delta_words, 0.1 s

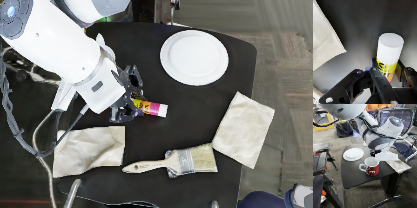R -34 542 264, 44 90 3, 22 -14 97, 30. Camera 560, 1 90 45, 100 -1 0

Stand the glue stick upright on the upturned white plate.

R up 27 away 1 close 30
